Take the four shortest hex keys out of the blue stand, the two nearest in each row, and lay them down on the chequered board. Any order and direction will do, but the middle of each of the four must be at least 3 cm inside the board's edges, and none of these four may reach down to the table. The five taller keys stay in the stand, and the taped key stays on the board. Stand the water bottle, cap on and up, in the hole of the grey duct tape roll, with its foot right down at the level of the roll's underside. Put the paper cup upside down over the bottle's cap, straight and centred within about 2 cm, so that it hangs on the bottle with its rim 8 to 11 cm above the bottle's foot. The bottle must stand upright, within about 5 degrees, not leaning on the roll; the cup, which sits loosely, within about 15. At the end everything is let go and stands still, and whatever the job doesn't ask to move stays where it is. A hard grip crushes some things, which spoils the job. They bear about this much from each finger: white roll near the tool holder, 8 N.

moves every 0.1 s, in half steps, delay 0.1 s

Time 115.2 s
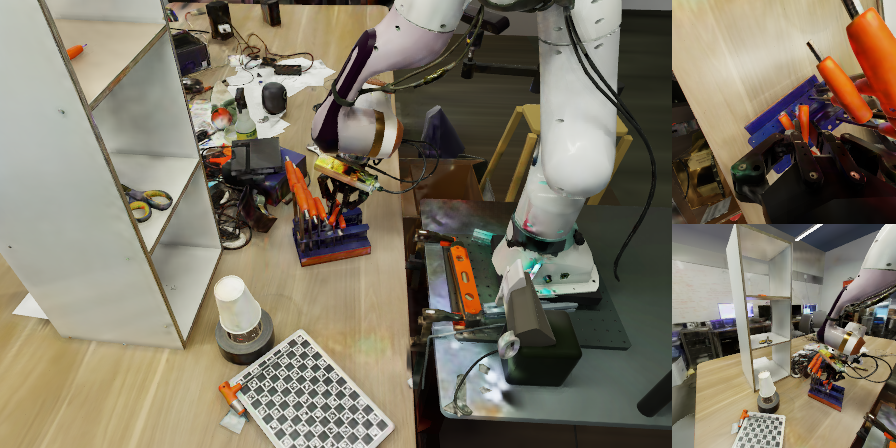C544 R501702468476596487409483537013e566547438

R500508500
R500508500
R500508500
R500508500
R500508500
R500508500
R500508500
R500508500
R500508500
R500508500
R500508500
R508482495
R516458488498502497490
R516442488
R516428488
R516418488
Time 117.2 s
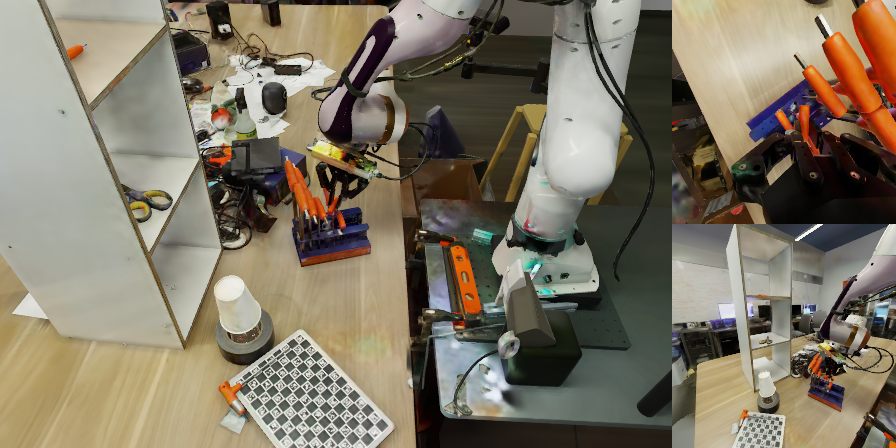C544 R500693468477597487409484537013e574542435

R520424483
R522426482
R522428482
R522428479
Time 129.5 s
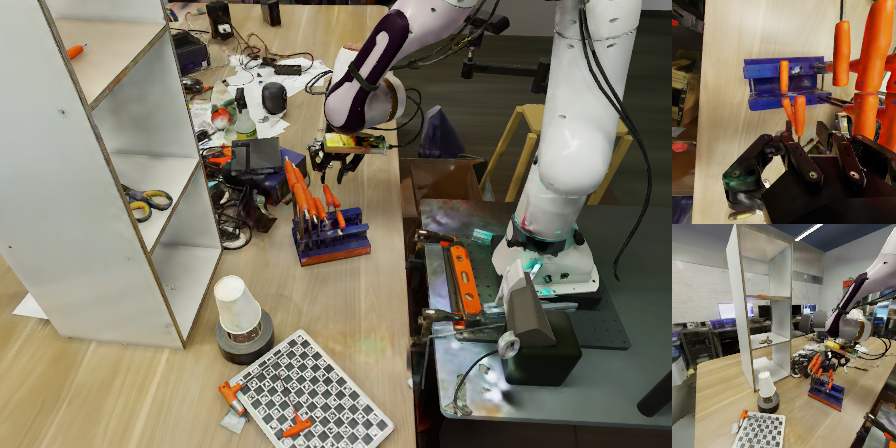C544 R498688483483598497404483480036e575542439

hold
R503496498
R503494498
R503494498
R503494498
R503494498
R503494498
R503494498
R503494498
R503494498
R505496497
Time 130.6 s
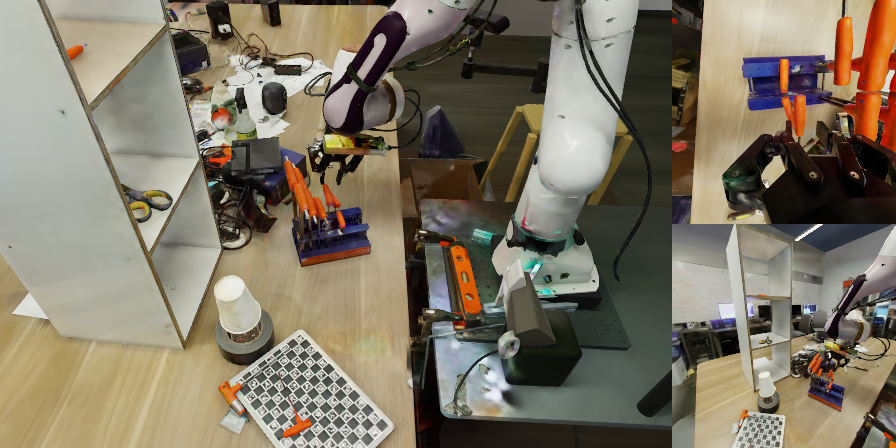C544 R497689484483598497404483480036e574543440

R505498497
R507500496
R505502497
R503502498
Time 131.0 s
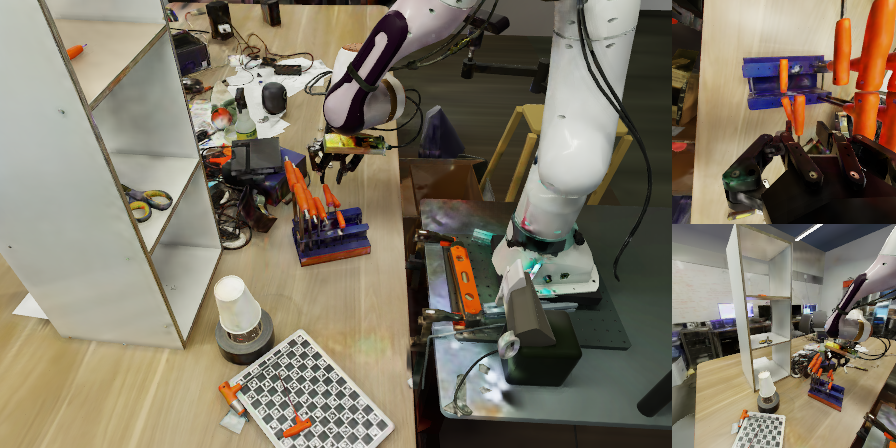C544 R497689484483598497404483480036e574543440

hold
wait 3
R494518499499498498500
R492538498499494498500
R489556498499494498500
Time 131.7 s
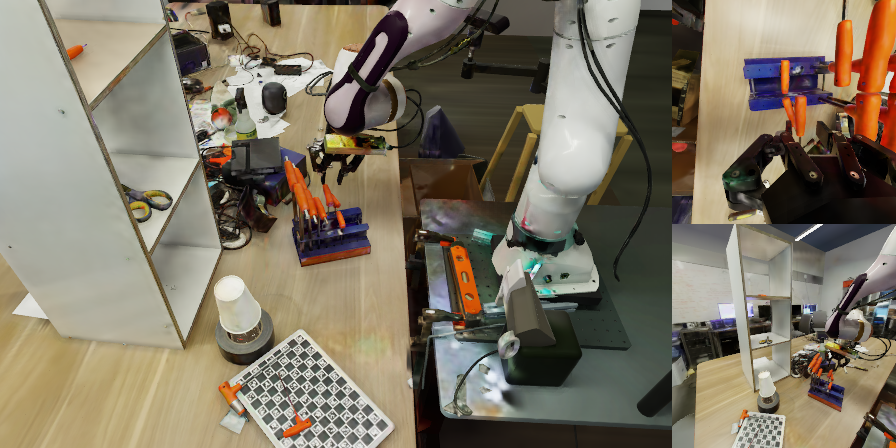C544 R498689483483598497404483480036e574543440

R486572500499494498500
R483570506
R480562510
R477546512
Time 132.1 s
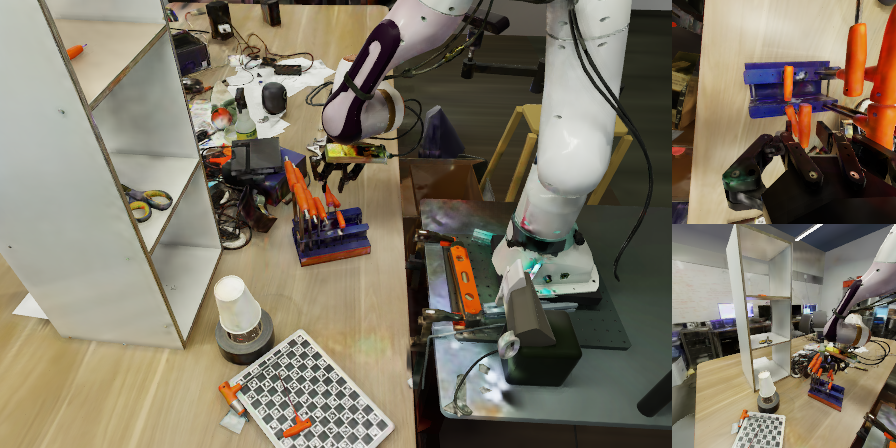C544 R498695481484599495404483479036e571545441

R477530512
R479520511
R481516512
R483516511
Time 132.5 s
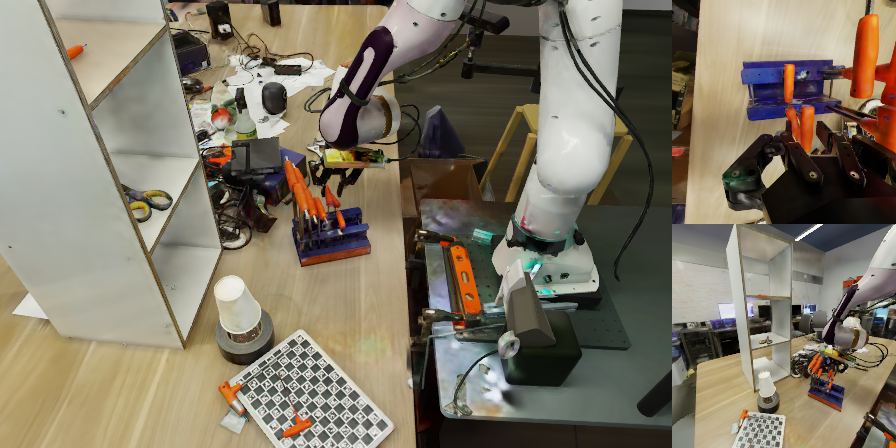C544 R498698482484599495404484479036e568547443

R485516510
R486516509501498502464
R490514506501498502464
R493510504500498500466
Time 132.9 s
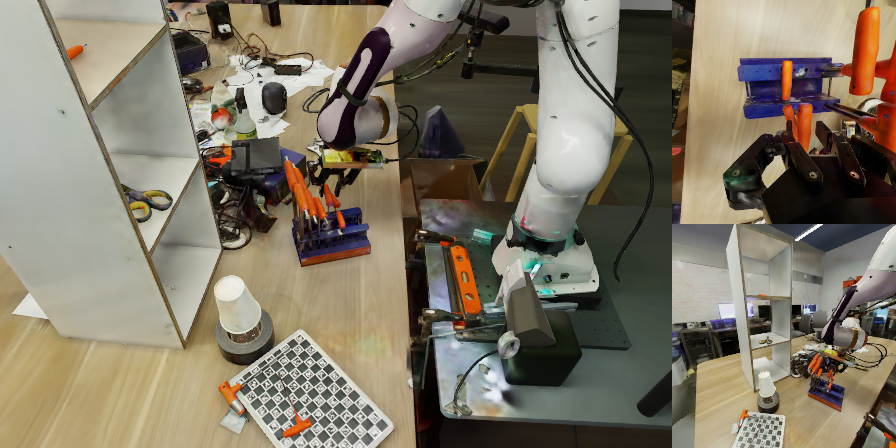C544 R496699483483599496404483478026e567547444

R498504501500500500482
R500500500500500500482
R500500500500500500482
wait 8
R507474493501502497490
R516450485
R516436485
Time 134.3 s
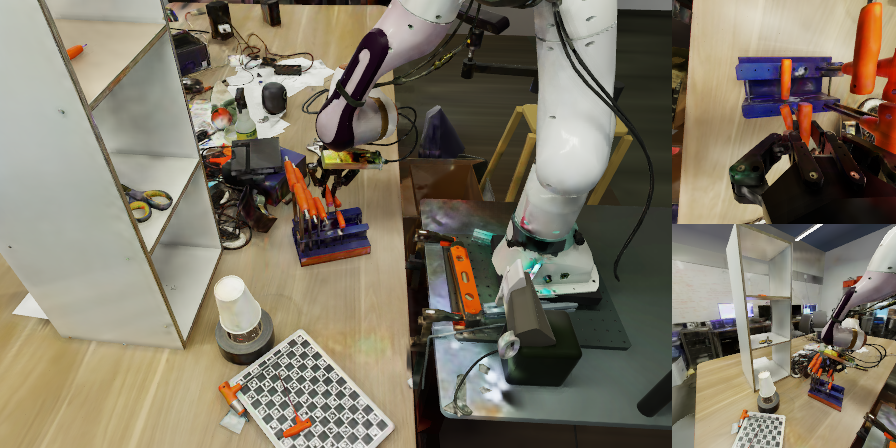C544 R496699483483598496404483477017e567548444

R516422485
R519418485
R519418485
R521420484
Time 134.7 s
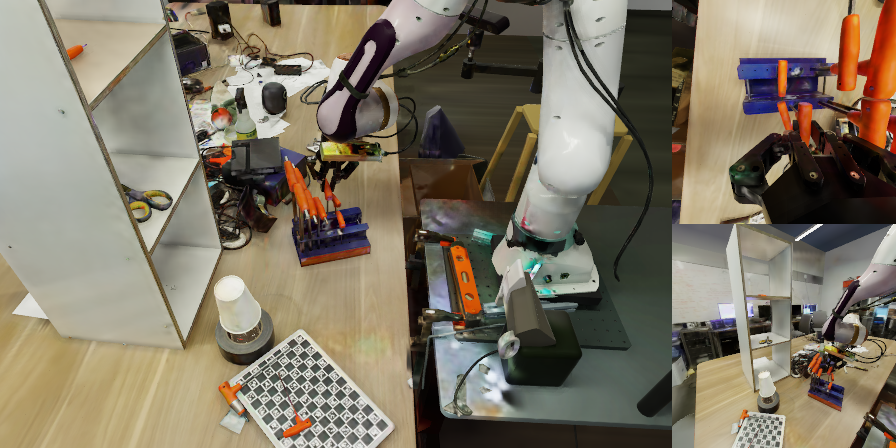C544 R495693483483599495404483477018e571545441

R521424484
R523426483
R523428483
R523428483
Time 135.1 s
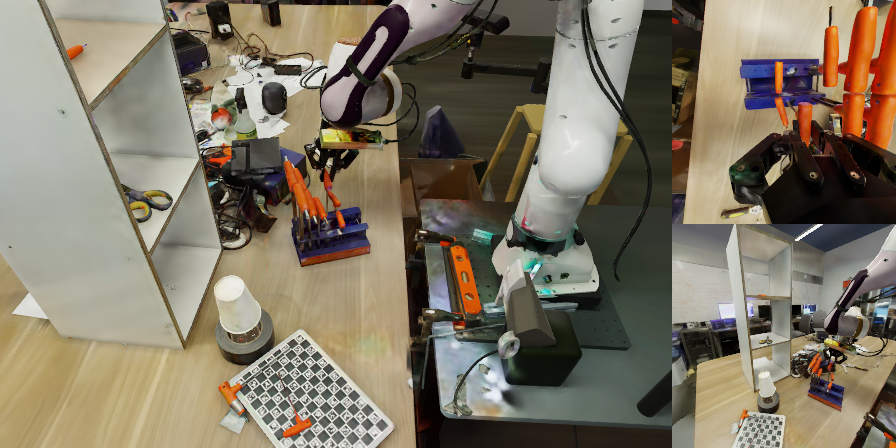C544 R495684483483598495404482477018e576542439

R523430483
R524430485
R524430485502504496490
R526432486501504494490
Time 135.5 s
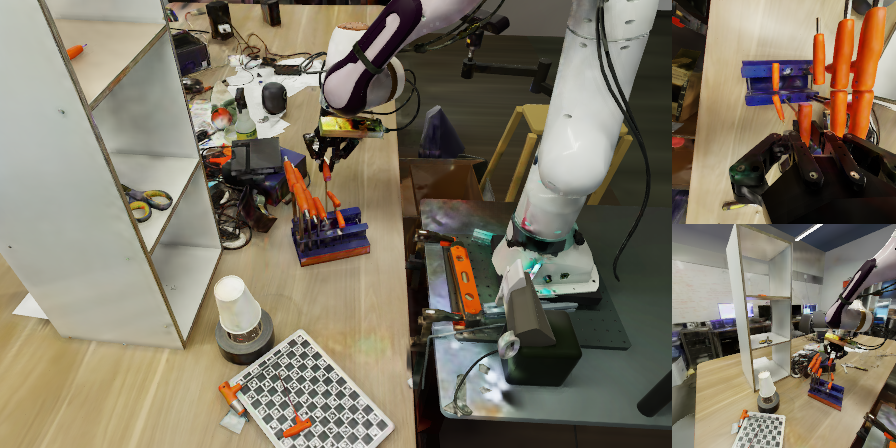C544 R495677482483598495404482477018e582539436

R526432486501504494490
R526416488500504496490
R524400489501504497490
R522388493
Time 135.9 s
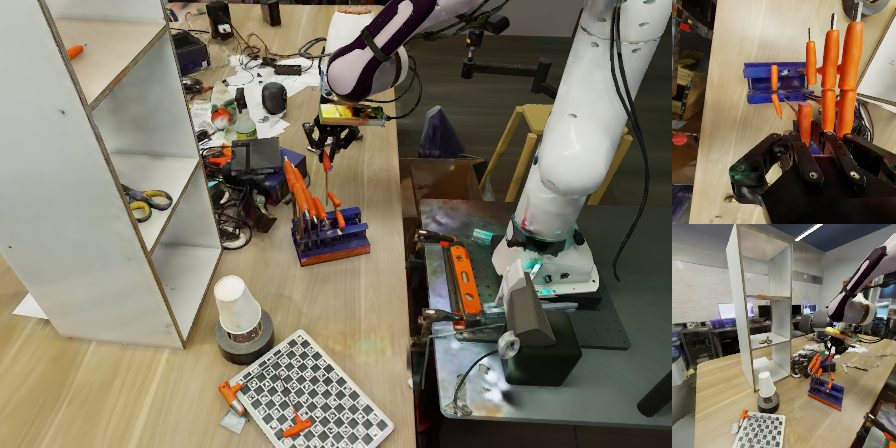C544 R495669482483598495404482476018e588537434

R519382497
R519386497502504496490
R518390498504504495490
R519416474511494488490
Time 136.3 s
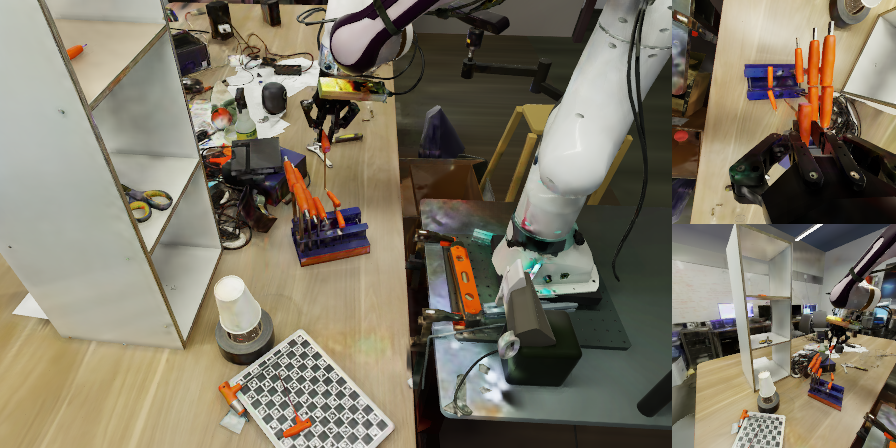C544 R494653481482598495405481476018e596535430

R520438449519486481490
R518472408528472473490
R516494376535462466490
R517504359542456462490
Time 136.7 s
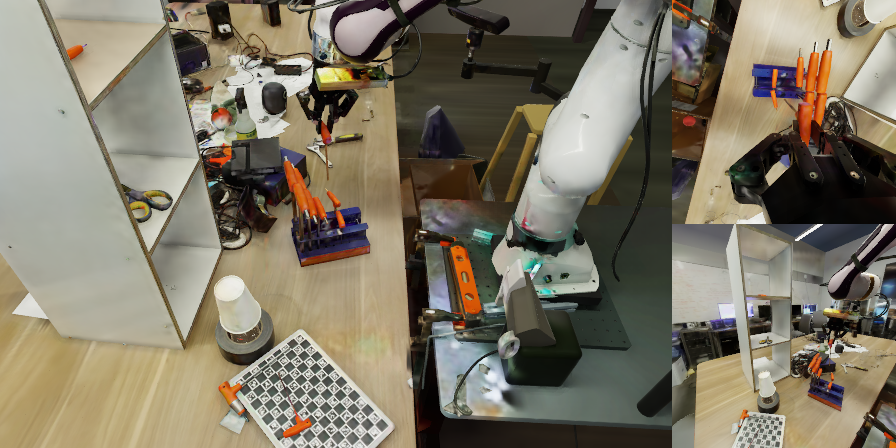C544 R494646474490600501407491463018e601534426

R522508356545454462490
R526508361549454465490
R527512370548454467490
R524520376549454469490
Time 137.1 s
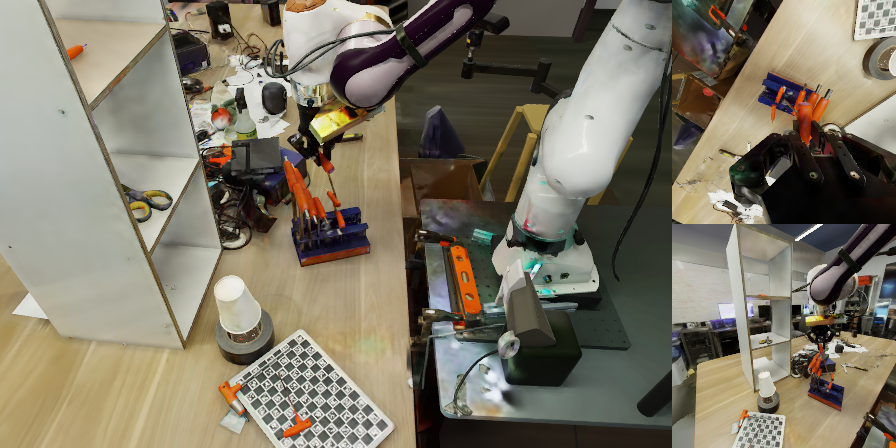C544 R495648449506598520422517440018e599534422

R517528381548454472490
R511538382549456476490
R502544380548456479490
R497554379549456483490
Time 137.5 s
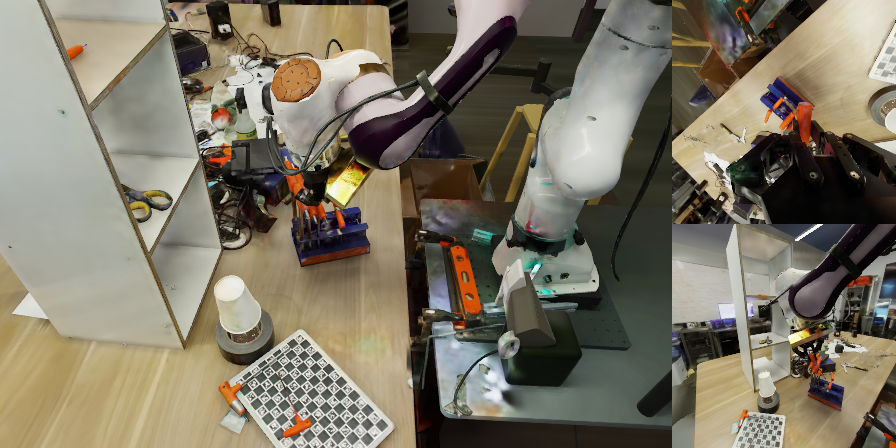C544 R498654427512590542445541428018e594535418

R494560378548454486490
R491570378547454492490
R488576375544452496490
R485580375544452498490
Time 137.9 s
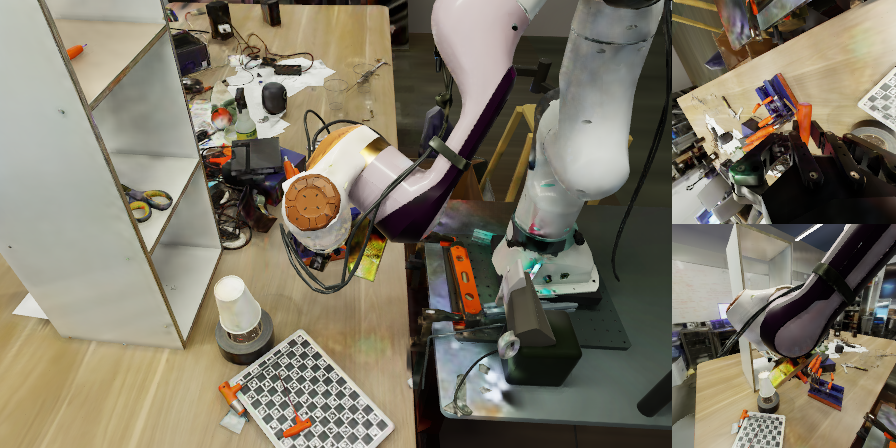C544 R500665405506579561470560426018e579540414

R483584371543452501490
R482584370543452504490
R479586366543452504490
R477586363541450505490
